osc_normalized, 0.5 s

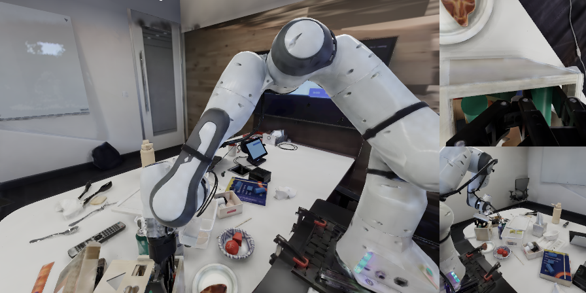R 369 410 126, -34 18 -92, -62 70 37, 28. Camera 78 553 654, 62 -71 -34, -75 -67 3

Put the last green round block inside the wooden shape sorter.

[-0.006, -0.006, -0.016, -0.011, 0.012, -0.003, 0.99]
